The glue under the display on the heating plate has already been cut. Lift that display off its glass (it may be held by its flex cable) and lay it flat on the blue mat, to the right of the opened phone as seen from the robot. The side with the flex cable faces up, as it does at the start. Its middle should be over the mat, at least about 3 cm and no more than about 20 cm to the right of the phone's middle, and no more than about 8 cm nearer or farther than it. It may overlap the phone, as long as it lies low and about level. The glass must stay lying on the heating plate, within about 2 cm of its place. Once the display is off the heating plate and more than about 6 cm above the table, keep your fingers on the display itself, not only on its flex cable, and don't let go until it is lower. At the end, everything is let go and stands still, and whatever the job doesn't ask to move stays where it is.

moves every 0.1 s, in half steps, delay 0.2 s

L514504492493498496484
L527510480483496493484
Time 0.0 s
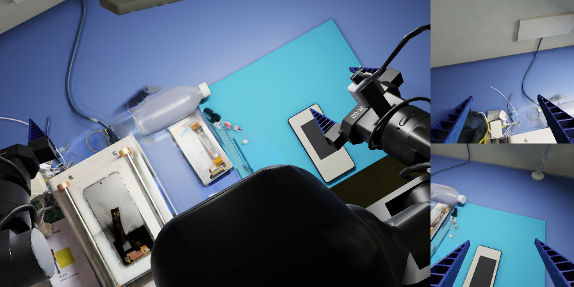C582 R550755316443558558570496571103e625671236 L411728292473560576594499534104e451721193

L544510474476496489492e460492519
L553512470473496487500e448488524
L552514467470498488500
L552514467471496486500
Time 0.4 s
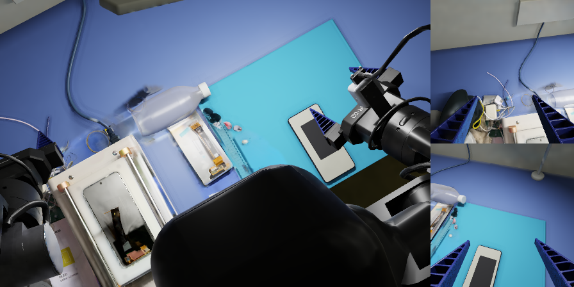C582 R550755316443558558570496571103e625671236 L418731286475572565593498538088e445720196

L553514470471494486500e278378498
L549526452462496491500e298356520
L549532443457494488500e362368545
L545530447460492490500e422400556
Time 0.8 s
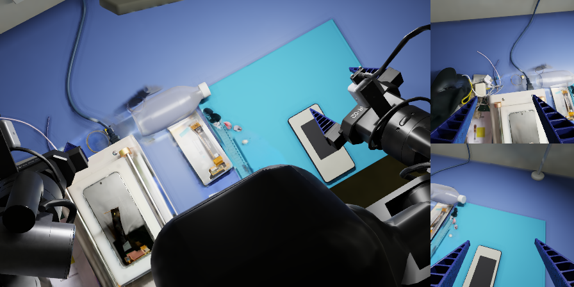C582 R550755316443558558570496571103e625671236 L430734281483585550591494541088e424709200

L542522464469496490500
L547524468468496487500
L547526468468494487500e495470547
L547528468470494488500
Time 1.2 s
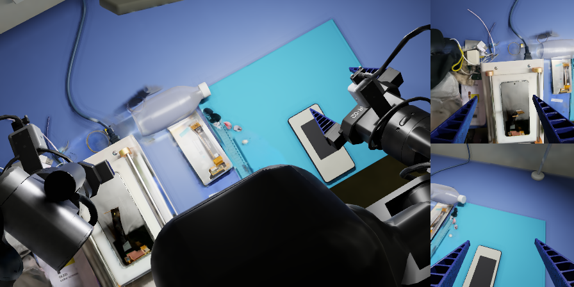C582 R550755316443558558570496571103e625671236 L440740271490597524589497546088e408692210

L537526474476496489500
L529524480480496491500e502490522
L513512489488498496500e495484513
hold
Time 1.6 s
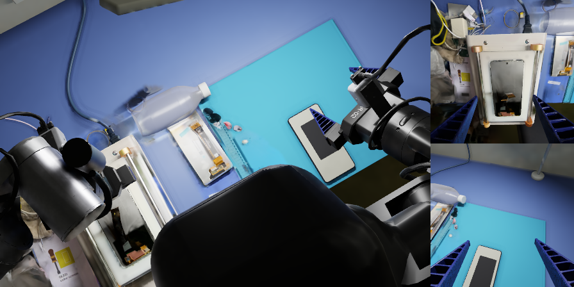C582 R550755316443558558570496571103e625671236 L450745264499600503587499550088e409689217

hold
hold
L504510497
L507518495
L509534491e492490498
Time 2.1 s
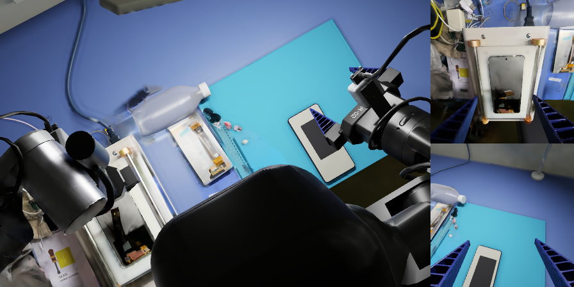C582 R550755316443558558570496571103e625671236 L450746263500600500586500550088e408688219

L511544492e489486499
L504546493
L505546496
L505538496
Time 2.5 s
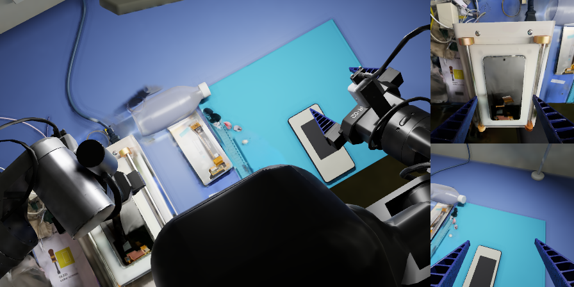C582 R550755316443558558570496571103e625671236 L452754262500600501586500550088e407687218

L502528496e493486505
L501520498e491478509
L496512500
L500508500
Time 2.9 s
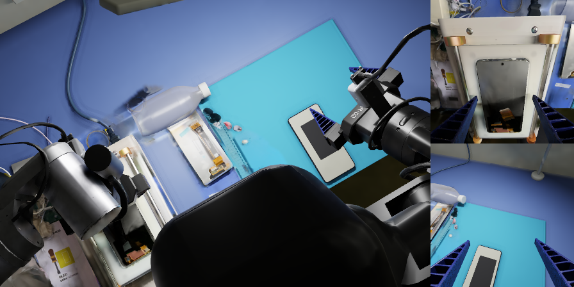C582 R550755316443558558570496571103e625671236 L453761262500600500586500550088e407687217

L499508502
L502506501
L502506501e498492504
L502506501e498492504
L500506500
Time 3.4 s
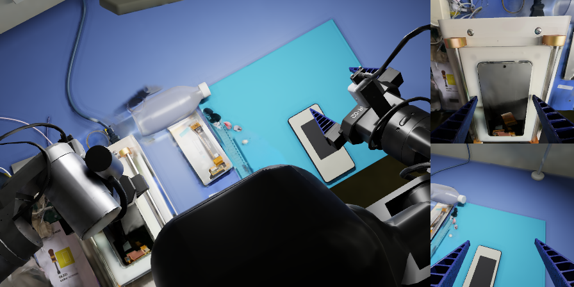C582 R550755316443558558570496571103e625671236 L452762262500600500587500550088e407686218

L501506498
L501506498
L501506498
L501506498
L501506498
L501506498
L501506498
L501506498
L501506498
L501506498
L501506498
L501506498
L501506498
L501506498
L501506498
L501500498
L499494497
L499494497500502500491
L500496500500502500491
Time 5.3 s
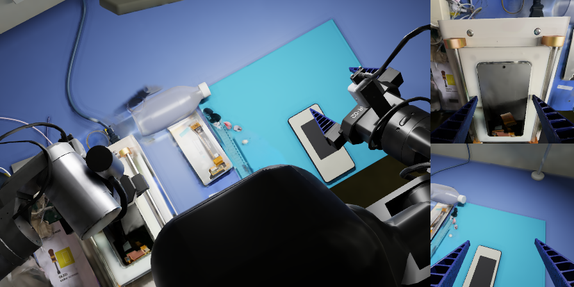C582 R550755316443558558570496571103e625671236 L452762262500600500586500550088e407685219

L500498500500500500495
hold
hold
hold
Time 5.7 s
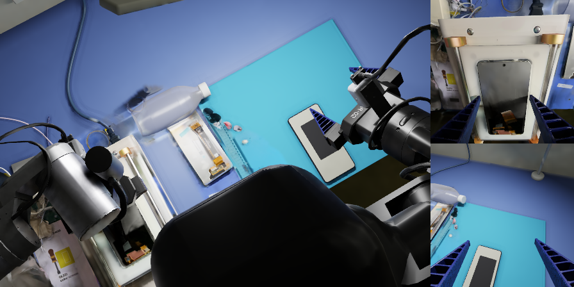C582 R550755316443558558570496571103e625671236 L452761262500600500587500550079e406684218

L499500502500500500481
L499500502500500500481
L498500499500500500489
L500500500500500500489
L500500500500500500489
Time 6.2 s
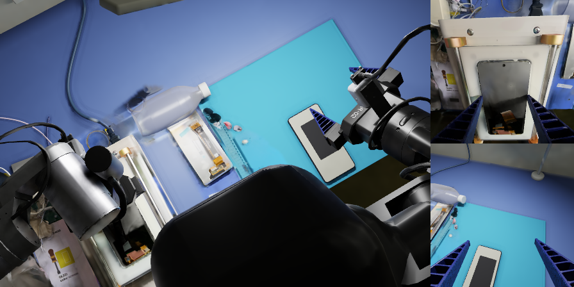C582 R550755316443558558570496571103e625671236 L452761262500600500587500550071e406684219

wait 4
R489496492500494500500 L500494500
R476494485500488500500 L500486500
R460490474499480502500 L506476506500492500490
R452488467499476502500 L512468511500484500490
R450486466499476502500 L530470525501476498490e508482536
R450486466499476502500 L538476534501468498490e515484547
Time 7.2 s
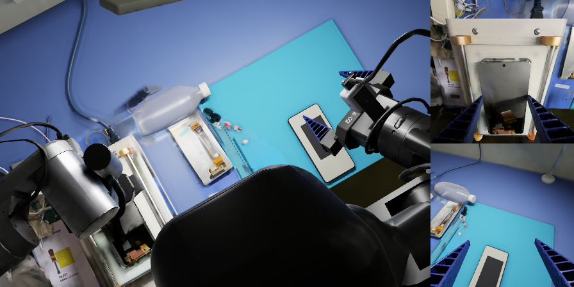C582 R545754312438559552562497578103e626669241 L453758262499600500584501554071e407683220

R449486468499476502500 L541484538500466500490
R450488466499476502500 L542490536500464500490
R450488466499476502500 L543494537500464500490
R450486466499476502500 L543496539500464500490e530490546
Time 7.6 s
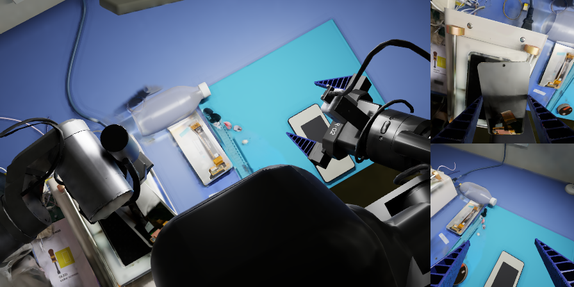C582 R535752305429558540548498588103e627666250 L460753269500600500568500573071e410682228

R450486466499474502500 L544496540501464498490e527484547
R452488467499474502500 L543498539502466501490
R452486467500476500500 L543500537500464500490
R450486466500476500500 L542500536500464500490
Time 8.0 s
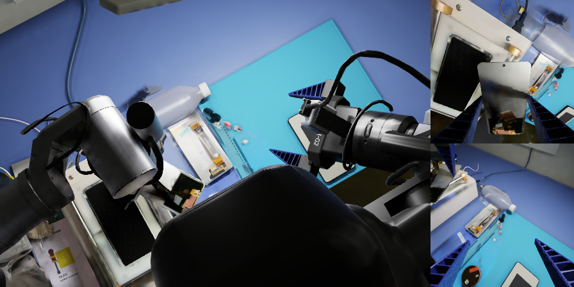C582 R525749298423558526531499595103e626664261 L469752277500600500545500589071e417682237

R451486464499476502500 L543500539500464500490e536490538
R453486465499476502500 L545500538500464500490e536486538
R461488472499480502500 L535502532502470501490
R469490478500482500500 L530504525501478498490
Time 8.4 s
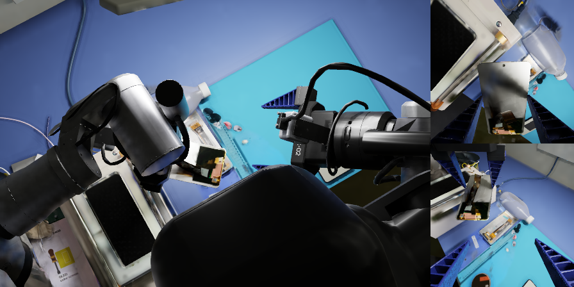C582 R515747291419558512514500599103e623664272 L478752285500600500518500598071e425682244

R483496489500490500500 L516502513501488498490
R495498497 L506498506e503490506
L504498502e500490504
hold
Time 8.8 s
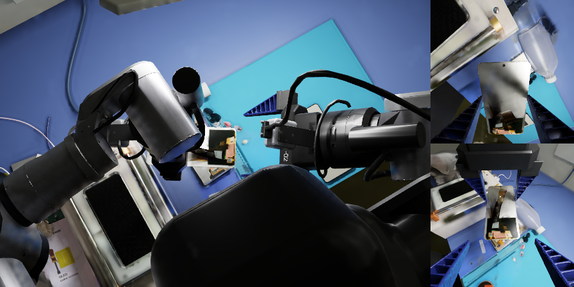C582 R509745288418557504505500600103e620663279 L482753289500600500504500600071e429682248

hold
hold
hold
hold
hold
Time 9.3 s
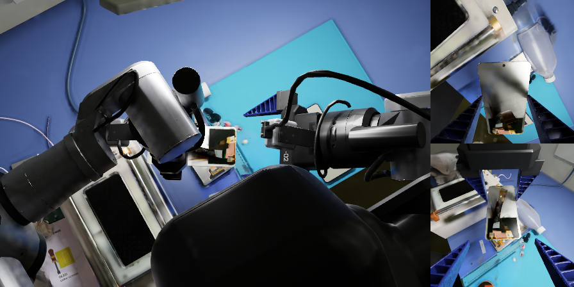C582 R510745288418557504505500600103e620664279 L482753289500600500504500600071e429681248

R491506500500500500494
R484512500500500500494
R471518503500500500492
R464526503500500500495
R460526503500500500493
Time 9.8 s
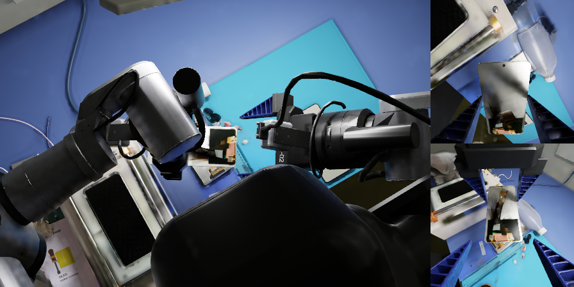C582 R507747288418557504505500600097e619668280 L482753289500600500504500600071e429681248

R461526501500500500495
R468520501500500500495
R478516502
R487508502500500500491
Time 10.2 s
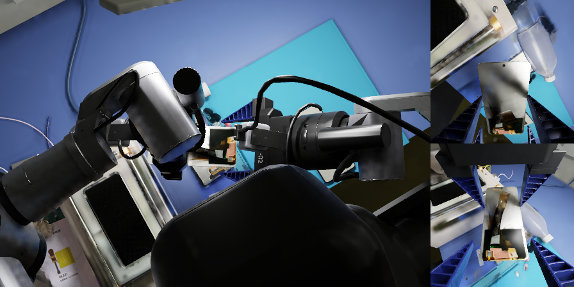C582 R499752288418557504505500600090e615678281 L482753289500600500504500600071e429681248

R496502503500500500492
R499500502500500500495
hold
hold
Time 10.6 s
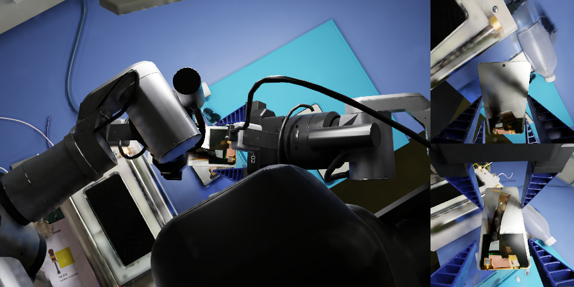C582 R497754288418557504505500600081e613681281 L482753289500600500504500600071e429681248

hold
R500500500500500500479
R500500500500500500479
R500500500500500500489
R500498500500500500489
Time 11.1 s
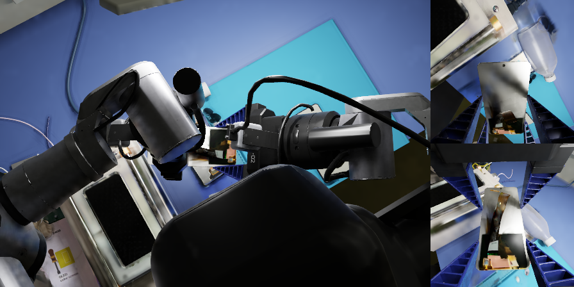C582 R497754288418557504505500600071e613681281 L482753289500600500504500600071e429681248

R500498500500500500489
R500500500
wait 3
L500500500500500500521
L500500500500500500521
L500500500500500500514
hold
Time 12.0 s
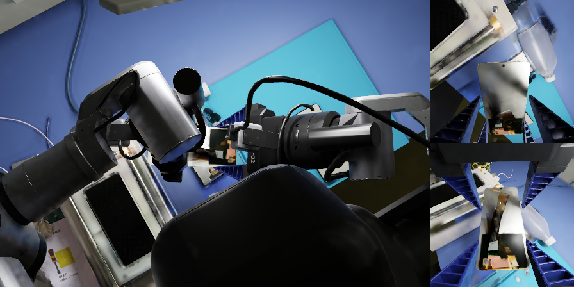C582 R497754288418558504505500600071e613681281 L482753289500600501504499600077e429681248

hold
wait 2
R520500502500504500490 L498486499500500500508
R540502506500508500490 L496470498500500500508
R576506512500522500490 L484456500499500502505
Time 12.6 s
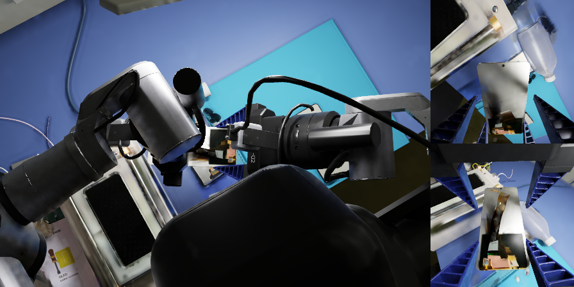C582 R498754288418557504505500600071e614680279 L482752289500600501504499600093e429680248

R598506517500534500490 L475450500e478456504
R609512514498538499490 L463454501e467450498
R607510517500540500490 L454460500
R610516516498540499490 L458472498
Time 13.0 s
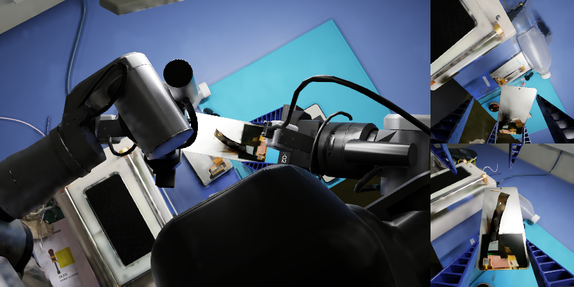C582 R514755291420557519523499597071e622675264 L479743289500600500504500600100e426675249

R611520517498540499490 L464480499
R611524517499540497490 L481492497
R612528515499538497490 L494498499e491474500
R610532516500538500490 Le494472503
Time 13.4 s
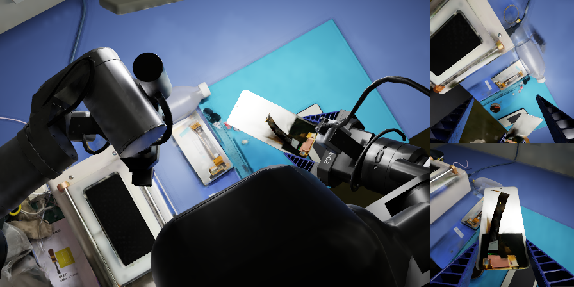C582 R536758295428557541549500587071e626669240 L472738289500600500504500600100e420669246

R608538515498540499490 L493500501
R604546513499540497490 L496502498
R600552513501538498490
R592564511500536500490
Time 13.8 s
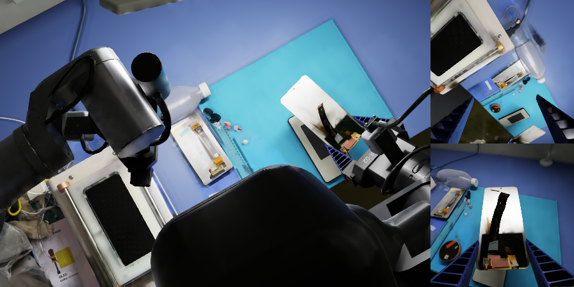C582 R558764298443557559572500569071e622670223 L471738289500600500505500600100e419666247

R583574511500534500490 Le497482501
R557562508500518500490 Le497480501
R535550503
R515528501
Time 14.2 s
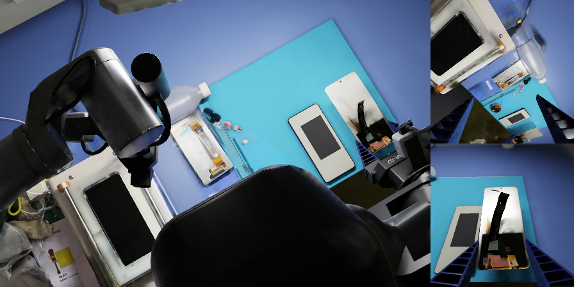C582 R575777300459557571586500550071e615678215 L471738288500600500504500600100e419665247

R504510497
hold
hold
hold
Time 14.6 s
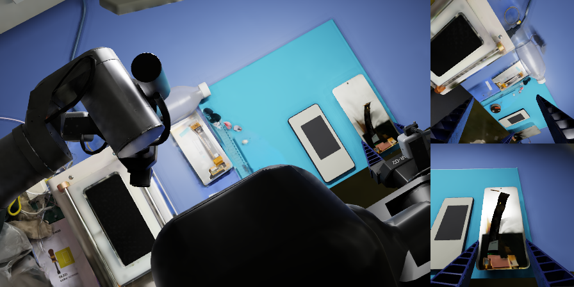C582 R578782300460557571587500549071e614681218 L471738288499600500504500600100e419664247

hold
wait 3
R500506500
R500512500
R500520500
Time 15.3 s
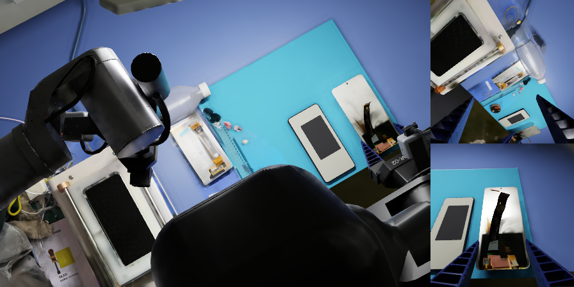C582 R578782300459557571587500550071e614682218 L471738288500600500504500600100e419664247

R498524499
R498522499
R500518500
R500512500
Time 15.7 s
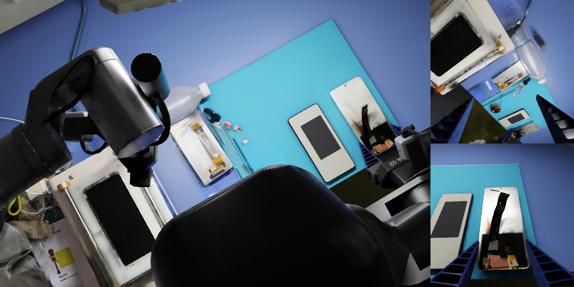C582 R578786300459557571587500550071e613684219 L471738288500600500504500600100e419664247

R500508500
hold
hold
hold
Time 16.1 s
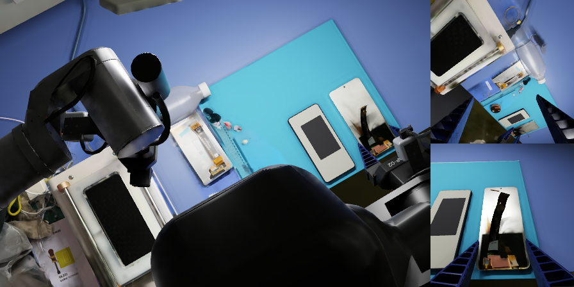C582 R578788300459557571587500550071e613686219 L471738288500600500504500600100e419664247

hold
R499500502498500499514
R499500502498500499511
R502484496500502500507
R506466494
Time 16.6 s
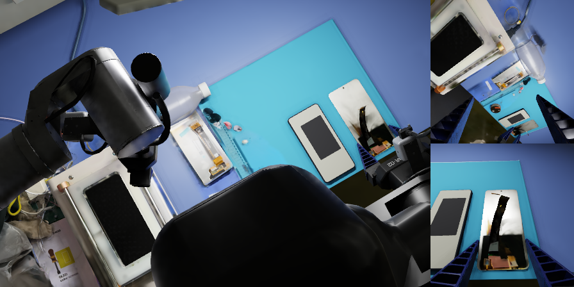C582 R578788300459557571587500550077e613685219 L471738288500600500504500600100e419664247

R511450488
R513438484
R517438477
R518438476
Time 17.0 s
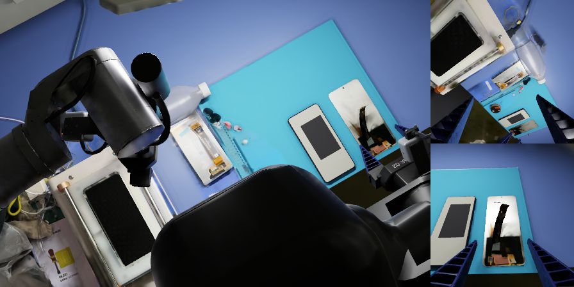C582 R579780298459557571587500549081e614679216 L471738288500600500504500600100e419664247

R514448478
R512460482
R509478491
R505494498
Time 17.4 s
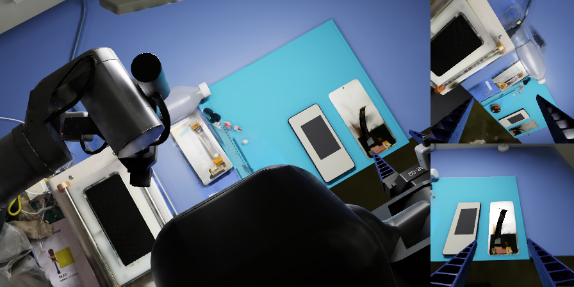C582 R581769293459557571587500549081e616668212 L471738288500600500504500600100e419664247

hold
hold
hold
hold
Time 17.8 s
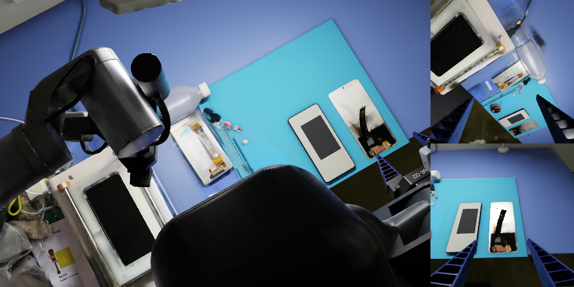C582 R582767292459557571587500549081e616665211 L471738288500600500504500600100e419664247

hold
hold
hold
hold
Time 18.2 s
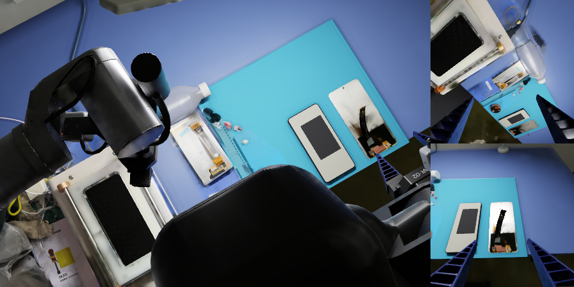C582 R582767292460557571587500549081e616665211 L471738288500600500504500600100e419664247

hold
hold
hold
hold
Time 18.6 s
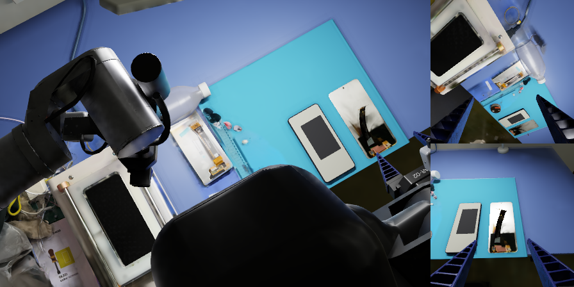C582 R582767293460557571587500549081e616665211 L471738288500600500504500600100e419664247

hold
hold
hold
hold
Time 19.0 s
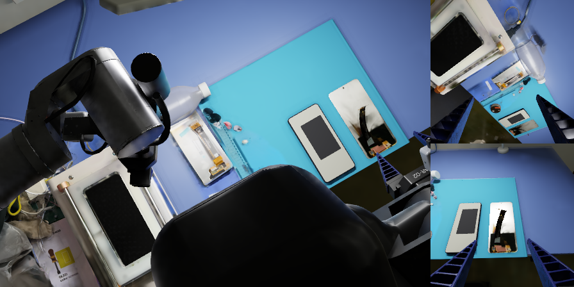C582 R582767293460557571587500549081e616665211 L471738288500600500504500600100e419664247

done
